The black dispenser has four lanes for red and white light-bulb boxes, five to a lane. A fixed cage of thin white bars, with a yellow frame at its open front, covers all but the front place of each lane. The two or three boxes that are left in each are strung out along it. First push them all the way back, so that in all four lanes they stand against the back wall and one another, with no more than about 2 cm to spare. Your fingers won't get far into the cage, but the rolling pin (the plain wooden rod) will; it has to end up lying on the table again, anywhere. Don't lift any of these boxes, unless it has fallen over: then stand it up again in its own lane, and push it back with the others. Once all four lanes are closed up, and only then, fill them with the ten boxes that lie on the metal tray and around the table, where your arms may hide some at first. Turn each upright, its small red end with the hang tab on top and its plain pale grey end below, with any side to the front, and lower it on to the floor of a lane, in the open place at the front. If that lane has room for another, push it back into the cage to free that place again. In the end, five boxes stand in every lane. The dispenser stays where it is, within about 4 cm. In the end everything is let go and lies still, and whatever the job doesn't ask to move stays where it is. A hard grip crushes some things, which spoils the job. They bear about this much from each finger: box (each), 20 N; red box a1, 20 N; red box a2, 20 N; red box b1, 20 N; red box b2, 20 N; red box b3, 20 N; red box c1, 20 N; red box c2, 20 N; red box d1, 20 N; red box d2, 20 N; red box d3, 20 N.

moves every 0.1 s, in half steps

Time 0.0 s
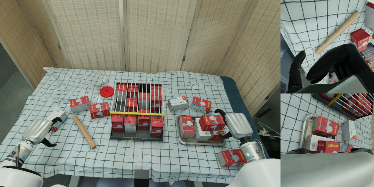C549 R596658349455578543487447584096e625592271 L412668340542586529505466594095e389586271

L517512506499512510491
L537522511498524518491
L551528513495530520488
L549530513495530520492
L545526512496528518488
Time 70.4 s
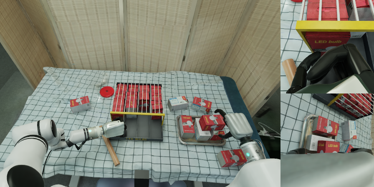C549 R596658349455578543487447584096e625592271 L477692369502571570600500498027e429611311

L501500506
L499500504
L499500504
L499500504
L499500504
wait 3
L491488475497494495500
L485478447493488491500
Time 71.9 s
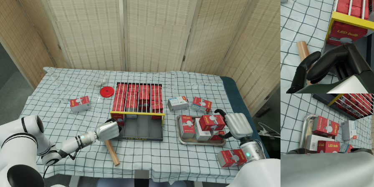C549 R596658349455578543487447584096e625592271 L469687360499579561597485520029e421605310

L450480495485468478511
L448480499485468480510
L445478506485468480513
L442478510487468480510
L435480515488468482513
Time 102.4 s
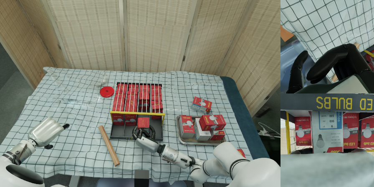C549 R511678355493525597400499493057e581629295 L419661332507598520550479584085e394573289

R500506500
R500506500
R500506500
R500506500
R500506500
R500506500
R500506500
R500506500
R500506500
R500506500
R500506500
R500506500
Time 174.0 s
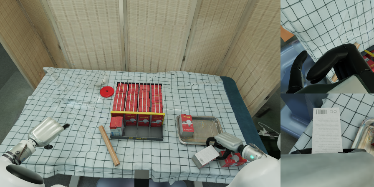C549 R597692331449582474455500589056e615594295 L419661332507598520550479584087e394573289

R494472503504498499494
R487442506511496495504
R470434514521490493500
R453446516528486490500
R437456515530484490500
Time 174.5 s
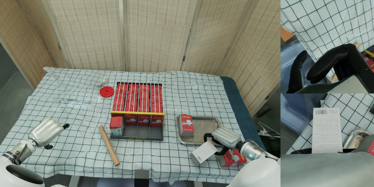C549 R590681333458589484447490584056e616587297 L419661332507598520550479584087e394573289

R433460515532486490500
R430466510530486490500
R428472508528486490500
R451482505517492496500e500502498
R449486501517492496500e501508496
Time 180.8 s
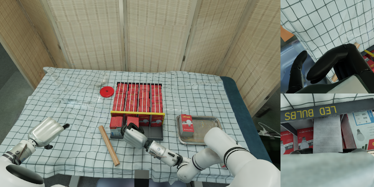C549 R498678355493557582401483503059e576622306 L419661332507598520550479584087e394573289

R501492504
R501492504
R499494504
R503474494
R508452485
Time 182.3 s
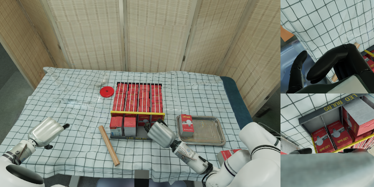C549 R527666348490576565410465527067e600610303 L419661332507598520550479584088e394573289

R570500490482512514505
R566502489482512512500
R568502491482512510506
R572502490480512513506
R572502492484512512500
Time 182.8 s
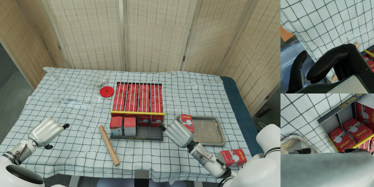C549 R544667345486584552419460543071e608604298 L419661332507598520550479584088e394573289

R570504492484512510506
R572504490482512512505
R572504492482512510500
R570504492484512510506
R574504490482512512506
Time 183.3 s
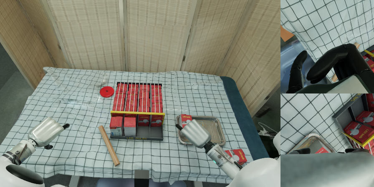C549 R561668343480590539429459557074e615598294 L419661332507598520550479584088e394573289

R572504490484512510505
R574504492484512510506
R574504490482512512506
R574504492484512510500e522472475
R572504490484512510506e520474474
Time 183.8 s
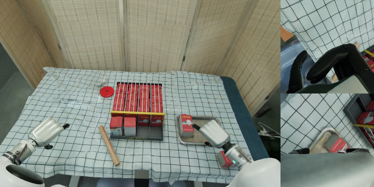C549 R578669340472592527441461571078e620592289 L419661332507598520550479584088e394573289

R574506488482514510506
R572504488483512508500
R572506488482512510505
R575508486482514510505
R571508486485512508500
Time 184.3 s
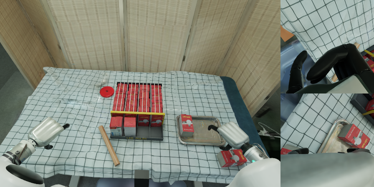C549 R596670337463592516454467583081e623587285 L419661332507598520550479584088e394573289

R569508485482512510505
R573510486481514509505
R568508487483512508500
R567512485483512508500
R571514482481514509500
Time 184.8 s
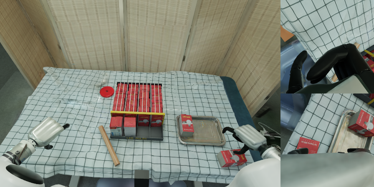C549 R612672333453588505468477592083e624585282 L419661332507598520550479584088e394573289

R563514483483514506500
R563518485483514506500
R559520484481514509500
R555520483483512506500
R530514488492506501500
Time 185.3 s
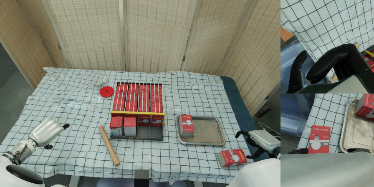C549 R625675330447585499480489597083e624586280 L419661332507598520550479584088e394573289

R523514491492504501500
R523516491489506505500
R526516489490506503500
R519516491492504501500
R515512492494504501500
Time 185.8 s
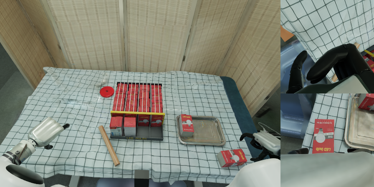C549 R630678328445583496485495599083e624588279 L419661332507598520550479584088e394573289

R513510494496504501500
R513510494494502501500
R513510494494502501500
R513510494494502501500
R507510495
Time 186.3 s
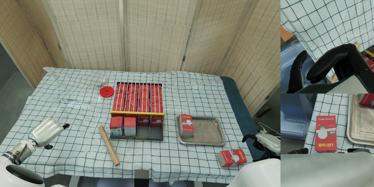C549 R634679327443582494488499599083e624590278 L419661332507598520550479584088e394573289

R503506496
R501504496
R501504496
hold
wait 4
R492522499
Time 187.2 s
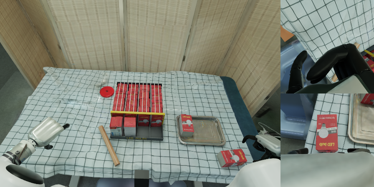C549 R634681327443582493488500599083e624592278 L419661332507598520550479584088e394573289

R484544500
R478554499
R480550499
R486536500
R490522501
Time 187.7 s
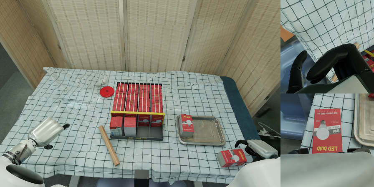C549 R630692326443582492488501599083e622600276 L419661332507598520550479584088e394573289

R498508502502502500494
R500502502502502500494
R502500502502500500488
R500498502500500500488
R498498502500500500488
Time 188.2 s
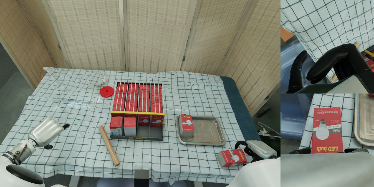C549 R629692326443582493488500599070e621601276 L419661332507598520550479584088e394573289

R500498502500500500488
R502498502500500498488
R502500502500500500488
R500500502500500500488
R500500500500500498488
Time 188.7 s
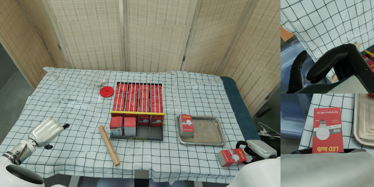C549 R630692326443582493488500599057e621601276 L419661332507598520550479584088e394573289

R498500498500500500494
R502500500500500500494
R492472501504496499494
R482444501508494497504
R465436507519488493500
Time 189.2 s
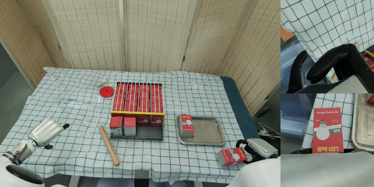C549 R627686326446584495484496599057e623595278 L419661332507598520550479584088e394573289

R448448509526482485500
R432460507526480487500
R430462506526478487500
R457476504515488494500
R455480504515488494500
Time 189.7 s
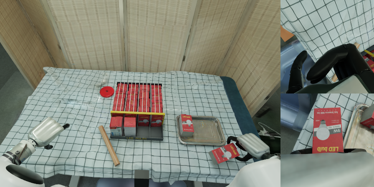C549 R614678327457590504467480592057e624590279 L419661332507598520550479584088e394573289

R445478506522484485500
R449482505515488494500
R447484503515488494500
R437484503522484485500
R441486502515488494500
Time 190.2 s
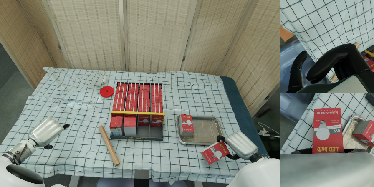C549 R600674328467593514452470583056e624590279 L419661332507598520550479584088e394573289

R441490502515488494500
R435488505520484487500
R435490501515486492500
R439490502515488492500
R431492501520486489500
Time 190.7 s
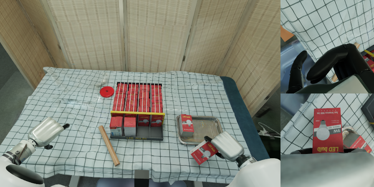C549 R586673328477594526439465571056e622594281 L419661332507598520550479584088e394573289

R436492499517488492500
R436492499517488492500
R429492502520486489500
R431492501515488492500
R434494499515488492500
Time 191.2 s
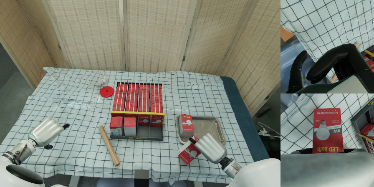C549 R571671329483591539427462557056e620600283 L419661332507598520550479584088e394573289

R430494498520486489500
R434496497518488490500e488526498
R434496499518488490500e488526498
R429494500520488489500
R436494499515488492500
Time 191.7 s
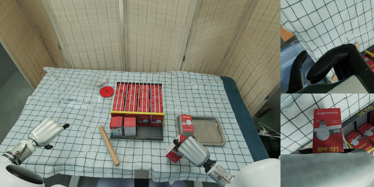C549 R554670329488584552417462542056e616606284 L419661332507598520550479584088e394573289

R435494501516488490500
R431494504520488487500
R435494501515488492500
R437494505518488490500
R430494510522486487500
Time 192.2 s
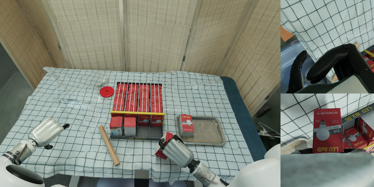C549 R539669330492575565410467527056e611612287 L419661332507598520550479584088e394573289

R439496506518488490500
R440496510518488488500
R433494515520486485500
R443496514516488488500
R447496517516488488500
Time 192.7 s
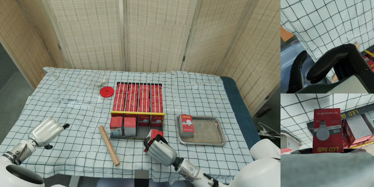C549 R524668333492565576404475512056e604616293 L419661332507598520550479584088e394573289

R440498526523488483500
R447496521518490486500
R467500534509494493500
R481502552507496495500
R491502563505498497500
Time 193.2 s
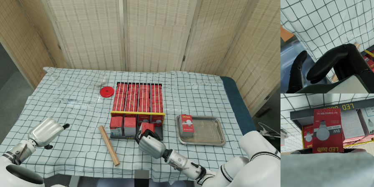C549 R515668343493557582402482504056e598616299 L419661332507598520550479584088e394573289

R497500562
R501502563
R504504557
R501502536
R498514516
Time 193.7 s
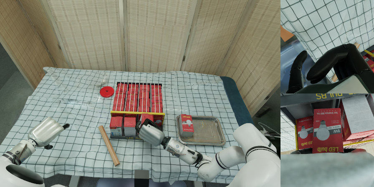C549 R515669355493557582402482503056e595614304 L419661332507598520550479584088e394573289

R497526506
R498518500
R500514498
R500516500
R500516500
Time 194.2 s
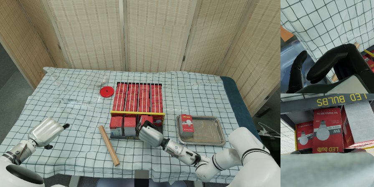C549 R515674356493557582402483503056e592618302 L419661332507598520550479584088e394573289

R498512498
R498512498
R498514498
R500514498
R500508498
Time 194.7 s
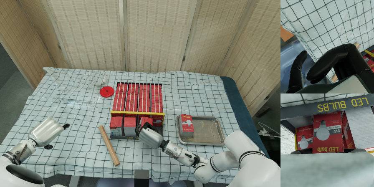C549 R515677355493556582402482503056e590620301 L419661332507598520550479584088e394573289

hold
hold
hold
hold
R500502500500500500514
R500502500500500498514
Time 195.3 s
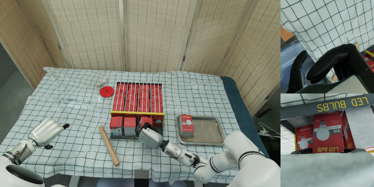C549 R515677355493556582402482503058e590621301 L419661332507598520550479584088e394573289

R500502498500500498506
hold
hold
hold
R505476495
R506452487
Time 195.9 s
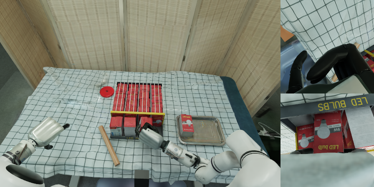C549 R515676354493556583401483503060e591619301 L419661332507598520550479584088e394573289

R528448488486498502508
R548452491473498504508
R568474505476500499511
R573496510478500497509
R573506514478500495506
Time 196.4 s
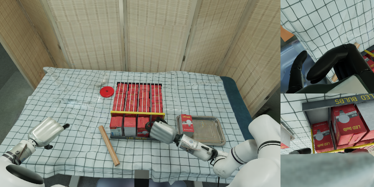C549 R529668353491572569402482506070e603602305 L419661332507598520550479584088e394573289

R571506514480500495508
R570506516482502496508
R572508516483502494506
R572506516483502494508
R572506516483502494508
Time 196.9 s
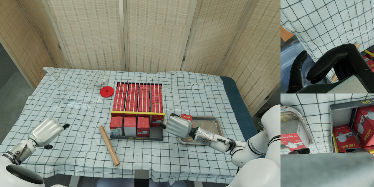C549 R547671356495584554402487511078e607591306 L419661332507598520550479584088e394573289

R572508516483502494506
R572508516483502494507
R569510516483502492507
R559508514485500492505
R543506510489500494500
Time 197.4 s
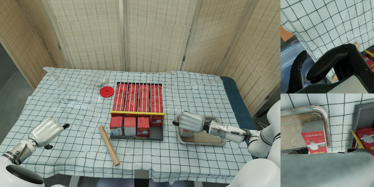C549 R563674359500592539401493515082e608585307 L419661332507598520550479584088e394573289

R531510508491502495500
R521516507488502496500
R519518507490500497500
R513516506492500497500
R508514501494500497500
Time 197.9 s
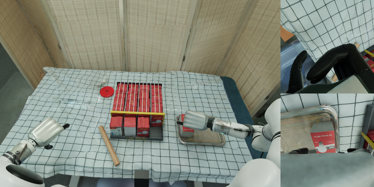C549 R569677361503595531402497517082e607585308 L419661332507598520550479584088e394573289

R508512503494500497500
R510514501494500497500
R510512503494500497500
R508512501494500497500
R504506503
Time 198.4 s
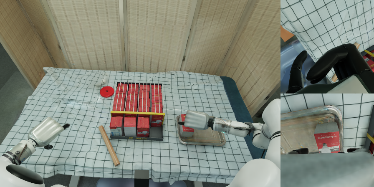C549 R571679361505596526402500518082e606586308 L419661332507598520550479584088e394573289

R500504500
hold
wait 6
R499518504
R499534506
R498534502
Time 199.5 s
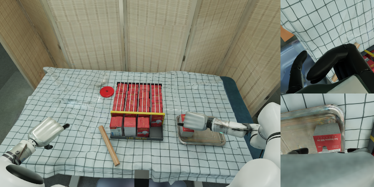C549 R571684362505596526402501518083e605591308 L419661332507598520550479584088e394573289

R498526502
R500520502
R500518502
R498516500
R498512500
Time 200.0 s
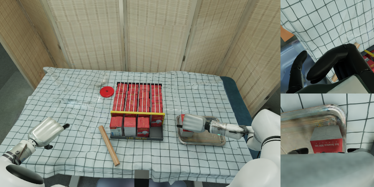C549 R571688363505596526402501518083e604597307 L419661332507598520550479584088e394573289

R500510500
R500512502
R500514500
R498508498
hold
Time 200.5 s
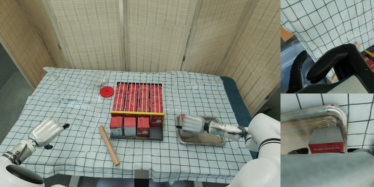C549 R571691363505596526402500518083e603601306 L419661332507598520550479584088e394573289

hold
hold
R500504500
R500512502
R500510502500500500494
R500504498500500500494
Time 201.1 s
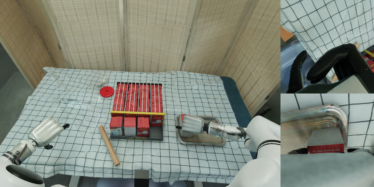C549 R571693363505596526402500518083e602603306 L419661332507598520550479584088e394573289

R500500500500500500488
R500500500500500500488
R500498500500500500488
R500498500500500500488
R502498500500500500488
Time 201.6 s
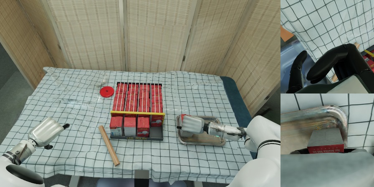C549 R571693363505597526402500518059e602602306 L419661332507598520550479584088e394573289

R502500502500500500488
R502500502500500500488
R498500500500500502494
R498500498500500502494
R500472498500506502494
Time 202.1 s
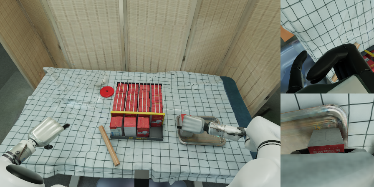C549 R571692363505597526402500518057e603601305 L419661332507598520550479584088e394573289

R502444498501512504504
R510444489501526506500
R518464474501536506500
R521482448497540508500
R527488439497542508500
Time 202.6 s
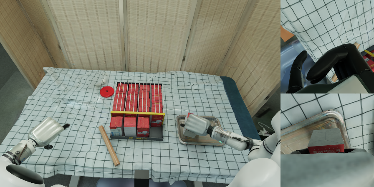C549 R574682356508596527409495542057e612588302 L419661332507598520550479584088e394573289

R524494429497540506500
R522496426497536504500
R516498446497526506500
R513496449497528504500
R515494439500532500500
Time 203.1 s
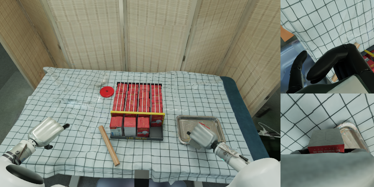C549 R579681341514596524424495565057e620590290 L419661332507598520550479584088e394573289

R506498444495526505500
R506502444495530503500
R509502437498536500500
R498504453497526506500
R499510465497526504500
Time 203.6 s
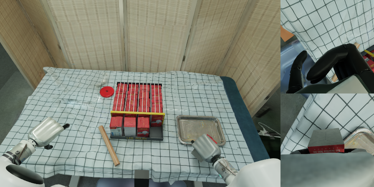C549 R581682327520596518442497581057e622597278 L419661332507598520550479584088e394573289

R503516464498534498500
R496516469495526503500
R494520487497518504500
R501526496498516500500
R499530496498514500500
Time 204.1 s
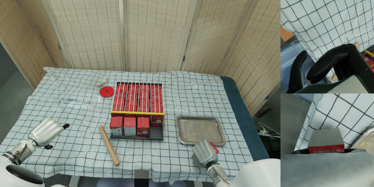C549 R580687322523597512458499591057e619608272 L419661332507598520550479584088e394573289

R500522498498512500500
R500516498500510500500
R500514500
R502516500
R502516500
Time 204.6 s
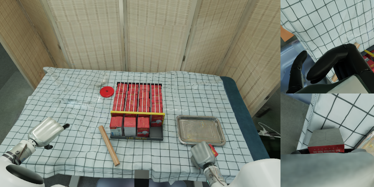C549 R580691322524597510462500593057e616613270 L419661332507598520550479584088e394573289

R502516500
R500512500
R500506500
hold
hold
hold
